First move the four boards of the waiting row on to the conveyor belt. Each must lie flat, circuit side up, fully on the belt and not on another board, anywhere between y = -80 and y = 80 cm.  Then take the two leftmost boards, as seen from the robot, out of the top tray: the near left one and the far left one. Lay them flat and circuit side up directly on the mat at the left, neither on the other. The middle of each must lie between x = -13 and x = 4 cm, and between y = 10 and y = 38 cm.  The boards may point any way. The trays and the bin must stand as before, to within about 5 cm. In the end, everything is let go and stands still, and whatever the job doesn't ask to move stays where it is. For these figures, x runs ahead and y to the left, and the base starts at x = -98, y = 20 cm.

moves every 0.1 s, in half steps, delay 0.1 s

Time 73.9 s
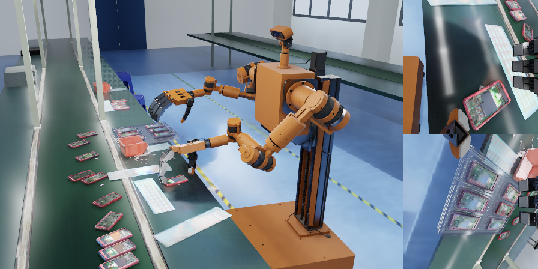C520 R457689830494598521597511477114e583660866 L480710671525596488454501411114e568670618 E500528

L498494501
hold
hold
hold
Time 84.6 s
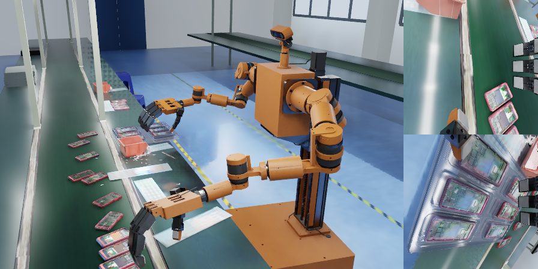C520 R441704828492598518598511482114e564671857 L474693510525597493468502405115e602629530 E500528

R513504507
R509504504
R504502501
hold
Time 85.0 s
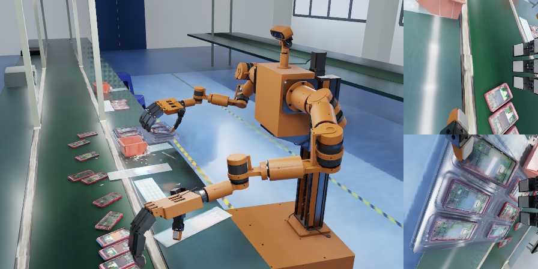C520 R442705829492598519598512482114e566670858 L474693510525597494469502405115e602629530 E500528

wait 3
R493500496
R485500492
R481500493
R481500493
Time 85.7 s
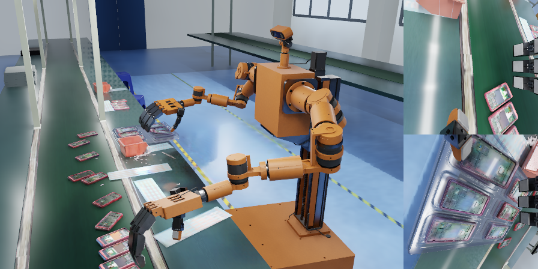C520 R441705828492598518598511482114e564671857 L474693510525597493468502405115e602629530 E500528

R481500491
R481500491
R491496496
R496490499
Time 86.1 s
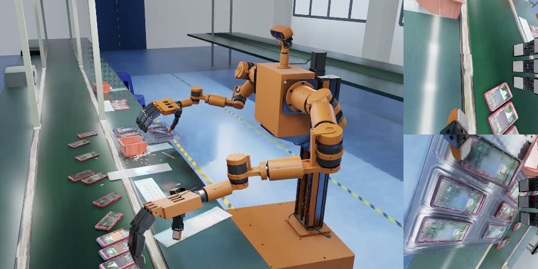C520 R437705826492598519598511482114e561671856 L474693510525597493468502405115e602629530 E500528

R500488500
R500486502
R505490503
R509492506
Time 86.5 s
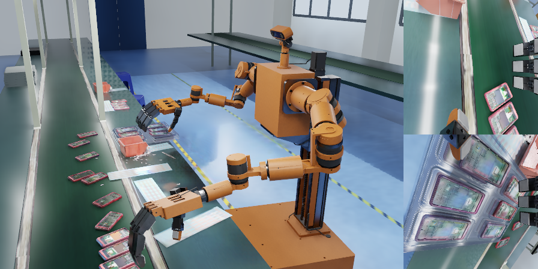C520 R437703826492598519598511482114e561671856 L474693510525597493469502405115e602629530 E500528

R511504505
R511516507
R505520503
R502518500
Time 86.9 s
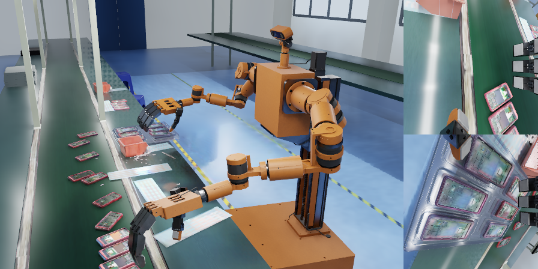C520 R439705828492598520598511482114e563671857 L474693510525597493469502405115e602629530 E500528

R500508500
hold
hold
hold
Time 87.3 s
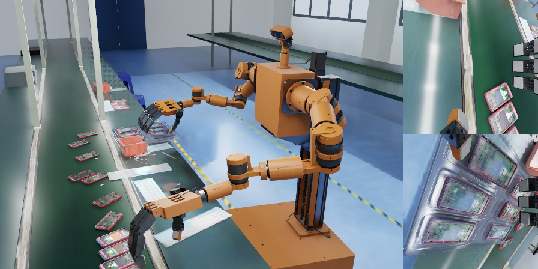C520 R439706828493598520598511482114e563671856 L474693510525597493469502405115e602629530 E500528

R500500498500500500472
R500500500500500500472
hold
hold
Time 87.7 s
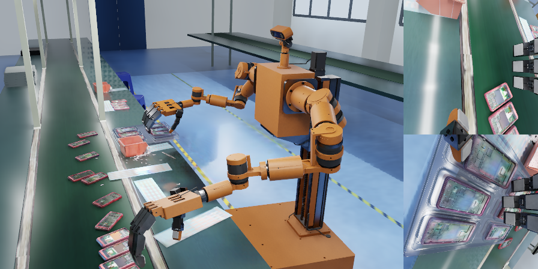C520 R439706828492598519598511482088e563671856 L474693510525597493469502405115e602629530 E500528

hold
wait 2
R500486500
R500470500
R500454500
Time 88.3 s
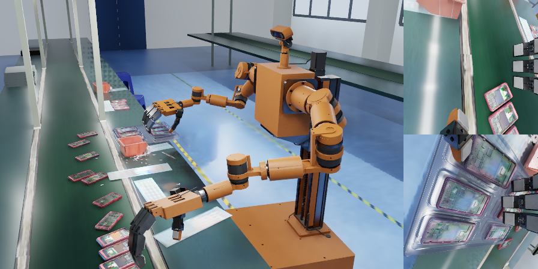C520 R439705827493598519598511482087e563671857 L474693510525597493469502405115e602629530 E500528

R500442502
R500444502
R500452502
R500474502
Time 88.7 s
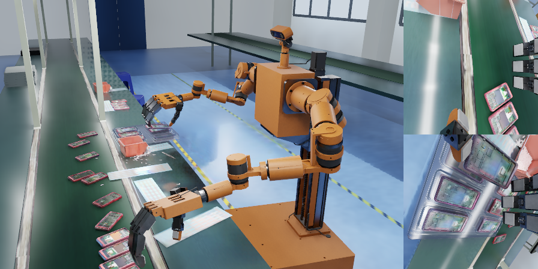C520 R440694827493598519598511482087e564667861 L474693510525597493469502405115e602629530 E500528

R500492502
hold
hold
hold
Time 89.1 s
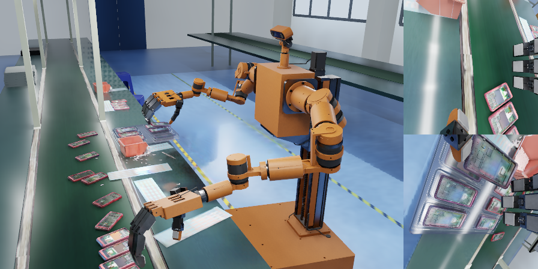C520 R439691827492598519598511482087e563665862 L474693510525597493469502405115e602629530 E500528

hold
R497484485504490493500
R497470468510482484500
R505476437509484490500
R515486413505486497500
R526498393500486498500
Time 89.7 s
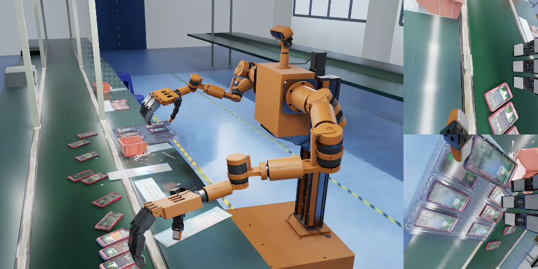C520 R441688817498597523600504493087e557662864 L474693510525597493469502405115e602629530 E500528

R527498389500488502500
R527498387500488502500
R527502389502488500500
R527500387502488500500
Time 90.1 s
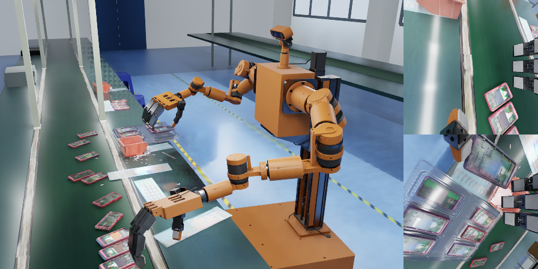C520 R447688794496597522600504502087e556666860 L474693510525597493469502405115e602629530 E500528

R527498387500488500500e478512480
R527498387500488502500e473514477
R525498389501488502500
R525498387502488500500
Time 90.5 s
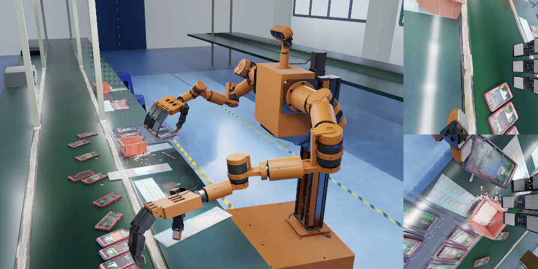C520 R453688769494597522599503511087e551670855 L474693510525597493469502405115e602629530 E500528

R527500387500488500500
R527500389500488502500
R526498385500488502500
R527500385500490502500
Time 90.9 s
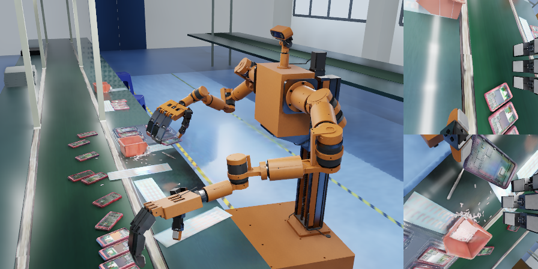C520 R459688746493597522598503520087e544676843 L474693510525597493469502405115e602629530 E500528

R530504384502492500500
R530510384502492500500e475522424
R528512390502494500500e483520426
R531516388
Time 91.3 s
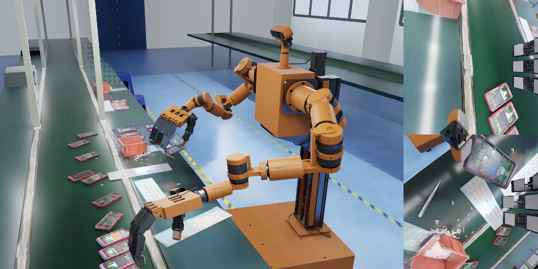C520 R465690721491597522597503526087e539681827 L474693510525597493469502405115e602629530 E500528

R533518387500498500500
R533520389502498500500
R536518385500496500500
R536518385e510506408
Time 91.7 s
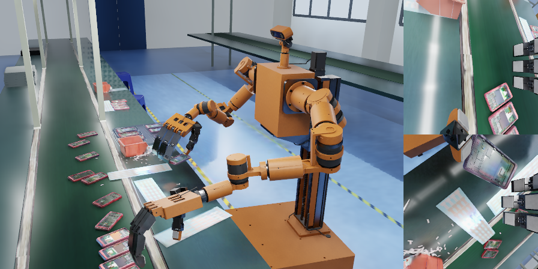C520 R472694697491597523596502527087e539686807 L474693510525597493469502405115e602629530 E500528

R536520385500498498500
R529522394502498500500
R533522395502496500500
R524532426
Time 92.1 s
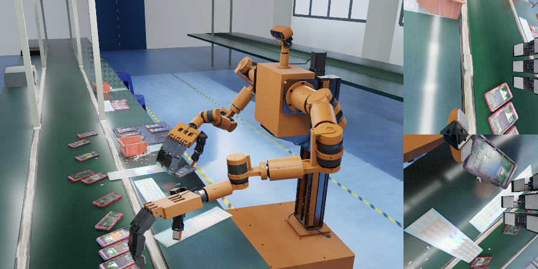C520 R479699674492597523596501529087e543687789 L474693510525597493469502405115e602629530 E500528

R516544450
R508554473
R504558483
R502542490
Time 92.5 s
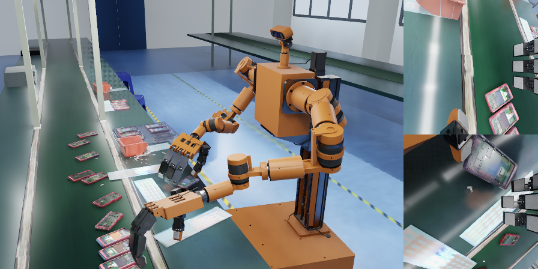C520 R481709664491597524595502530087e545687782 L475693510525597494469502405115e603629530 E500528

R501526496
R500510498
hold
hold
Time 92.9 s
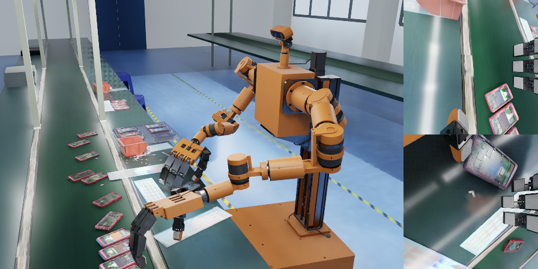C520 R482714663491597523595501530087e545687783 L475693510525597494469502405115e603629530 E500528

hold
R500498500500500500529
R500498500500500500529
R499480504500500500508
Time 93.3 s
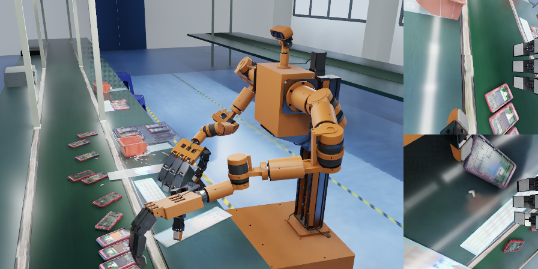C520 R482714663491597523595501530111e545687783 L475693510525597494469502405115e603629530 E500528

R499464506
R485460529
R473462551
R453464583500504500500
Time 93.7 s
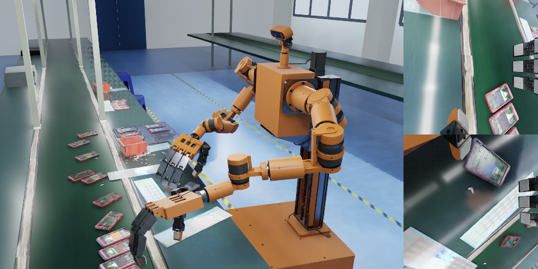C520 R481707667491597523595501530114e543687785 L475693510525597494469502405115e603629530 E500528

R441464605498506501500
R436464612
R435464614500504502500
R438462612
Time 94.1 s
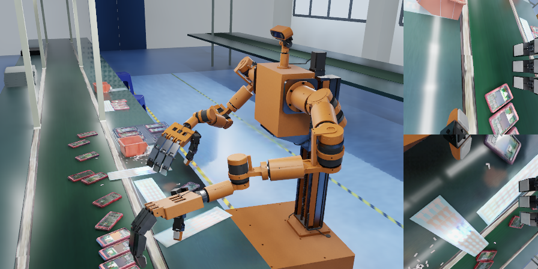C520 R469700688491597522596502527114e536685802 L475693510525597494469502405115e603629530 E500528

R438460612500504500500
R437464614500506502500
R440466613498506501500e473452603
R442470613498508500500e483454597
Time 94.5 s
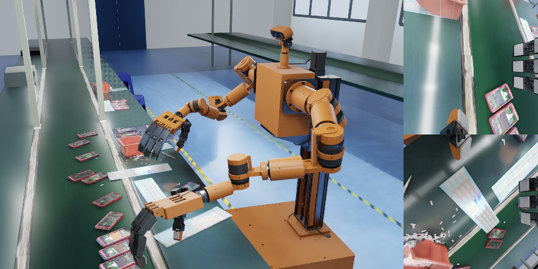C520 R456692712491597522597504524114e529678821 L475693510525597494469502405115e603629530 E500528

R441476617500512502500
R443486614498516501500
R445492616498518501500
R447496617500520502500
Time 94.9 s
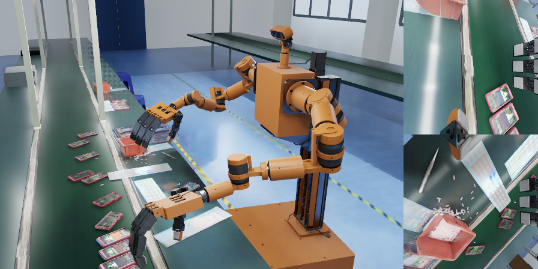C520 R443687736491597521599505515114e529671838 L475693510525597494469502405115e603629530 E500528

R449500615500520502500
R447500617498520501500e523470559
R447500617498522501500e522470553
R446500619498522501500
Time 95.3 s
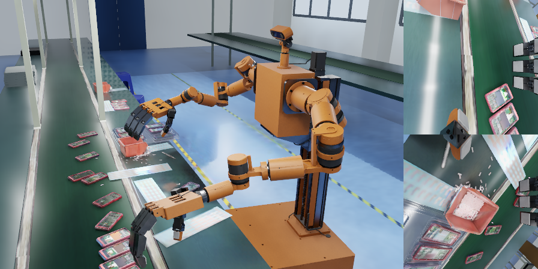C520 R432688761493597522600507500114e534666850 L475693510525597494469502405115e603629530 E500528

R447498615497520503500
R450500611498520501500
R451500609498520501500
R448500611498520501500
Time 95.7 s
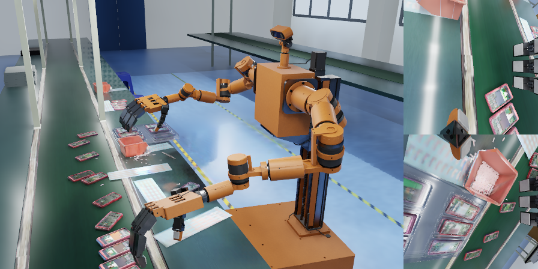C520 R420688785494597522598510485114e538662856 L475693510525597494469502405115e603629530 E500528

R448498611496520501500
R455502594498518501500
R463508575498516501500
R478520546498508501500
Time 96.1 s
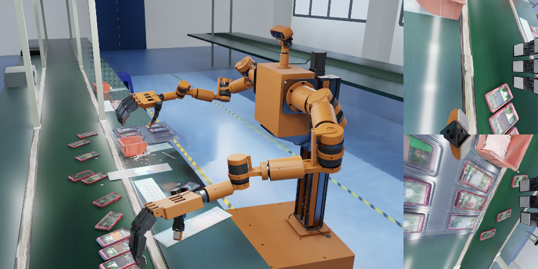C520 R409688808495598521595511470114e538662857 L475693510525597494469502405115e603629530 E500528

R491534520
R499542504
R502546499
R501532496
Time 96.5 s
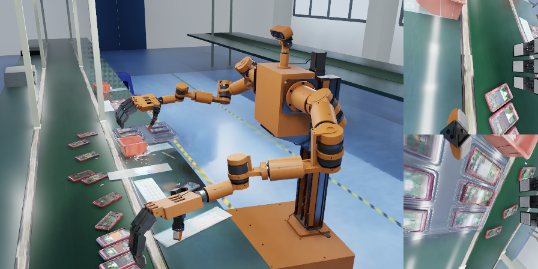C520 R407695813495598521594511468114e538664854 L475693510525597494469502405115e603629530 E500528

R501520496
R500508498
hold
hold
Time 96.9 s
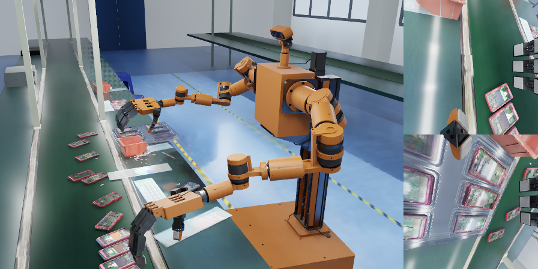C520 R407699813496598520594511468114e537666852 L475693510525597494469502405115e603629530 E500528

hold
R472506487502498500500
R444510476502494500500
R456508477
R479506487
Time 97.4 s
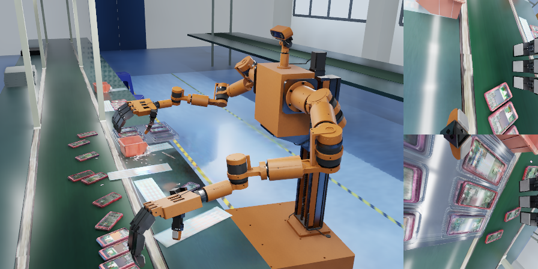C520 R401701811495598521595511470114e532666847 L474693510525597493469502405115e602629530 E500528

R492502492
hold
hold
hold
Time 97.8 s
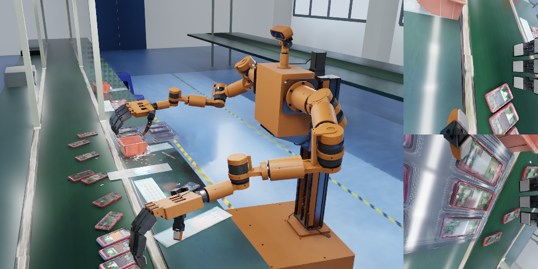C520 R399702809495598521595511470114e529666844 L475693510525597494469502405115e603629530 E500528

hold
R500504502
R498508501
R498512500
R499512498
R493508496
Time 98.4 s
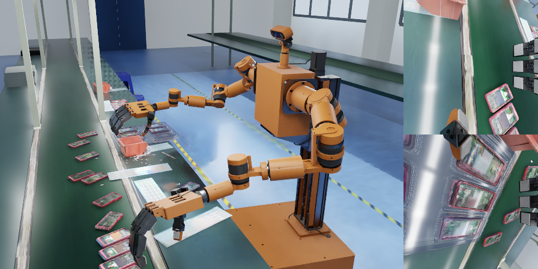C520 R398704809495598520595511471114e528666843 L475693510525597494469502405115e603629530 E500528

R485506494
R488506497
R498504500
R505504503
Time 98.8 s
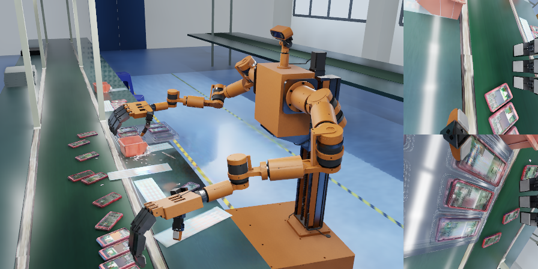C520 R396704808495598519595511470114e526666841 L474693510525597494469502405115e603629530 E500528

R511504505
R515504506
R515504508
R507504504
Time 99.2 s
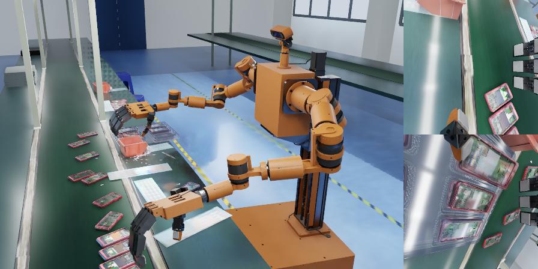C520 R398705809495598520595511471114e528667842 L474693510525597494469502405115e603629530 E500528

R501504502
R501502502
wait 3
R492502498
R483500494
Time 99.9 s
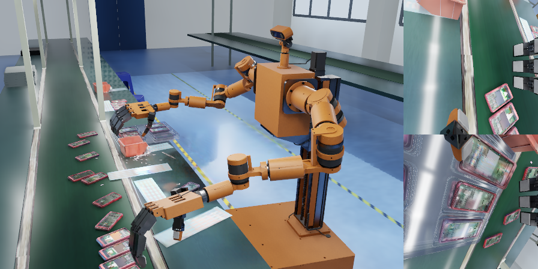C520 R399705809495598519595511471114e528667843 L475693510525597494469502405115e603629530 E500528

R479500493
R481502495
R481500493
R481500493
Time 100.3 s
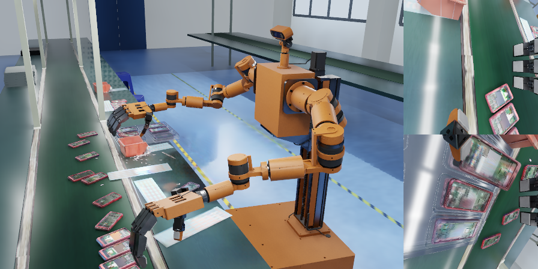C520 R394705807495598519595511471114e524666840 L475693510525597494469502405115e603629530 E500528

R490494498
R498490500
R500486502
R500486502
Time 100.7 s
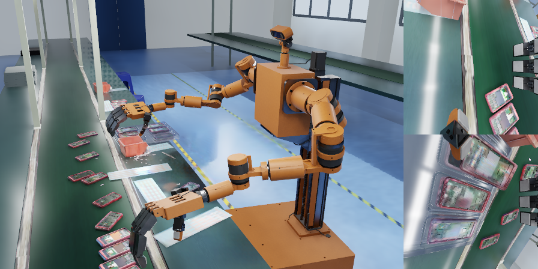C520 R393704806495598520595511471114e522665838 L475693510525597494469502405115e603629530 E500528

R504490501
R510494502
R511506507
R511516507
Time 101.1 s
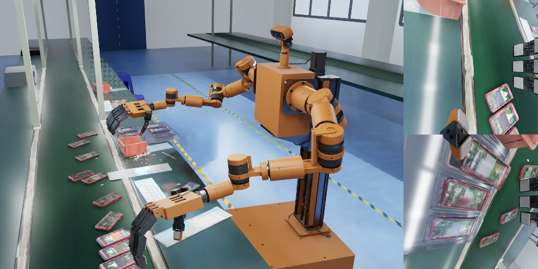C520 R394703807495598520595511471114e524665840 L475693510525597494469502405115e603629530 E500528

R508518502
R502518500
R500510500
hold
